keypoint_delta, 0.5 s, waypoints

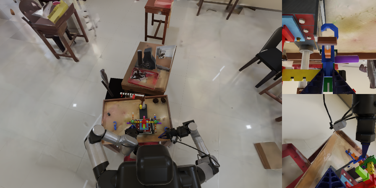R 132 1151 236, -94 25 -23, -34 -63 69, 0. L -98 1190 344, -1 73 68, -100 2 -4, 14. Camera 1338, -2 87 50, 100 2 0

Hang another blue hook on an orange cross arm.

R501499500499500501499500501 L500501500488500499510499500
